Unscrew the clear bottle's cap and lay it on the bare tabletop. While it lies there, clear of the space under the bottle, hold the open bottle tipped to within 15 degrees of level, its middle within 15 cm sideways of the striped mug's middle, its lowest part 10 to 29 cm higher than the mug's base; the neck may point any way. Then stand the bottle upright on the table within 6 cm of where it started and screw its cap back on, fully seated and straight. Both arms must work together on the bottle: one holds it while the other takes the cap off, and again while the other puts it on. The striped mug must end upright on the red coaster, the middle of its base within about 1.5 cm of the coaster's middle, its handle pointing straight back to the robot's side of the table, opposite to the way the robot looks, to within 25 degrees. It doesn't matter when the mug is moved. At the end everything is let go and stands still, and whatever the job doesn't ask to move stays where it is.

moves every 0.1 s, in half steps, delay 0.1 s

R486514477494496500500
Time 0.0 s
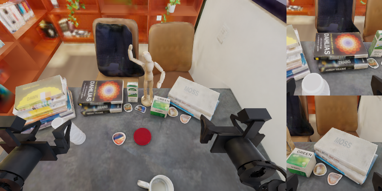C553 R556586295501534594600500499087e551578136 L436588292502536593600498499089e440578133

R473524455490490499500 L497496503
R481522461491492498500 L496496502
R482524460491490498500
R478524456490488496500
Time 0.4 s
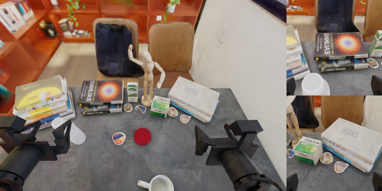C553 R552591289497539592600500504087e551575130 L436588292502536593600498499089e440578133

R469530442487486496500
R478526456490490499500
R481524459491490498500
R476524455490488496500
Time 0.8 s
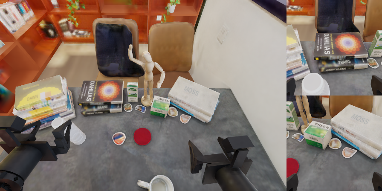C553 R546596280491546588599500510087e554571123 L436588292502536593600498499089e440578133

R469530442487486496500
R479526457490490499500
R481524459491490498500
R475524453490488496500
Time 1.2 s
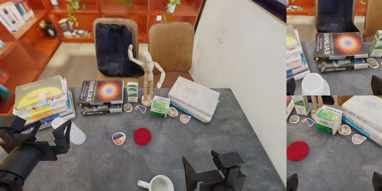C553 R541601271485552584599500517087e557567116 L436588292502536593600498499089e440578133

R468530439487486496500
R481524456490490499500
R484522458491490498500e534478480
R475522453490488496500e539476481
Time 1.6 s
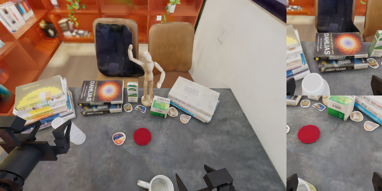C553 R535607261480558579597501524087e560562111 L435588292502536593600498499089e440578133

R468530439487486494500
R482522454490490496500
R484520458493490496500
R482520457493490496500
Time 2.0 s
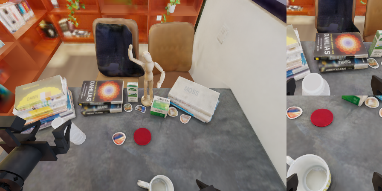C553 R530611252476564573595501531087e565558107 L435588292502536593600498499089e440578133

R478522453490488496500
R482520457490490496500e539482492
R494512476496494496500e540490501
R496508483497494497500
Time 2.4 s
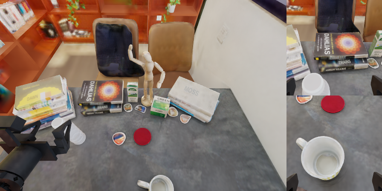C553 R525615243473569567593501536087e569555105 L435588292502536593600498499089e440578133

R495508482497494497500
R495508482
R496508483497496497500
R498506487e536496508
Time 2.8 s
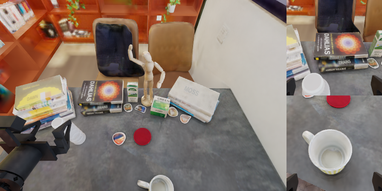C553 R523617240472570565592501539087e573553104 L435588292502536593600498499089e440578133

R498506490499496499500e543498512
R498506490499494499500
R503504494497496497500
R500502497
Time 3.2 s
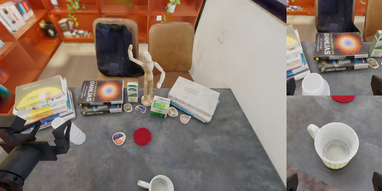C553 R522618237471572563591501540087e577552105 L435588292502536593600498499089e440578133

Re523500510
R503498503e523500510
R504498504
R507498507
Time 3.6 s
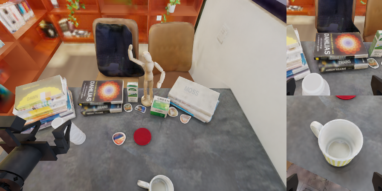C553 R521619236471573562591502541087e579552105 L435588292502536593600498499089e440578133

R505498507
R505498507
hold
hold
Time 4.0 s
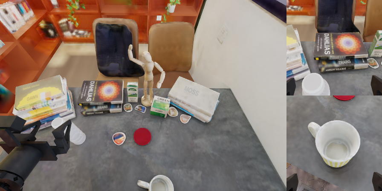C553 R522618237471572563591501541087e579553106 L435588292502536593600498499089e440578133

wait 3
R495516514500502500500
R489530530500506500500
R484546545500510500500
R479544548501510501500
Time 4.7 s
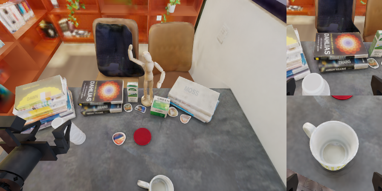C553 R522622240473573563592500539087e578556109 L435588292502536593600498499089e440578133

R483530533501508501500e485534532
R490524529e499526531
R489524525
R491526525
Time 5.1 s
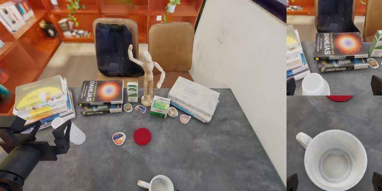C553 R518629246475572564594501535087e573562114 L435588292502536593600498499089e440578133

R493518520
R489512515
R489510512
R492512512
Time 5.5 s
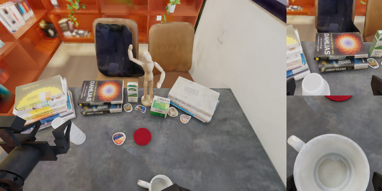C553 R518632250476572564594500535087e573565118 L435588292502536593600498499089e440578133

R492512512e504510517
R491510510e504510517
R492510512
R498508509
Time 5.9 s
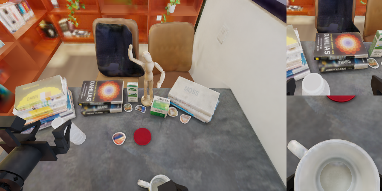C553 R516634252475572564593501535087e572567121 L435588292502536593600498499089e440578133

R499506504500502500460
R499500501500502500460
R497500500500500500460
R499502499500500500460
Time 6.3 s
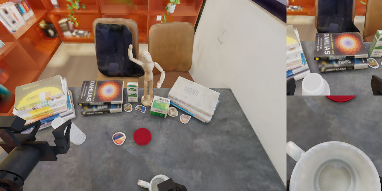C553 R516635253475572564593500536079e572568121 L435588292502536593600498499089e440578133

R500500500500500500460
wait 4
R500474500
R499446501
R493442520501486501490
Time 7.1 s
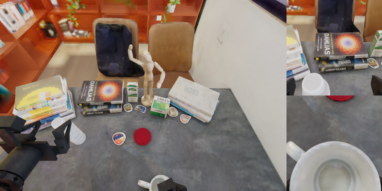C553 R516634252476574563594500535079e573568122 L435588292502536593600498499089e440578133

R488452543504472504490
R495474560504462501490
R504478573507462498490
R498482571507460498490
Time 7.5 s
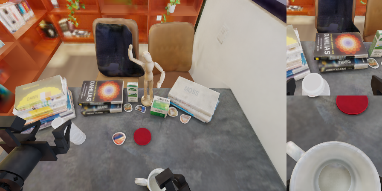C553 R515629258464574557585502552079e583570132 L435588292502536593600498499089e440578133

R492484568506460500490
R491484567503460500490
R495482571504460501490
R497480575506458500490e565494628
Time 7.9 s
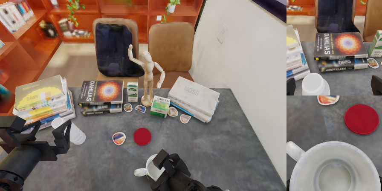C553 R513628268450574545569502573079e597573152 L435588292502536593600498499089e440578133

R497480575506456500490e558490633
R497482578506454500490e548486635
R497482578504454501490e537486633
R499482564504466501490e525488601
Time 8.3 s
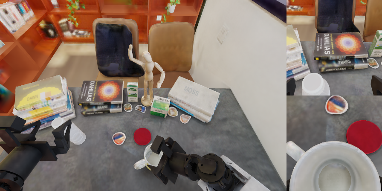C553 R511628277440573532549503587079e605572172 L435588292502536593600498499089e440578133

R502482566506464500490e519486598
R505482566506464500490
R504484552504476501490
R507484555504474501490
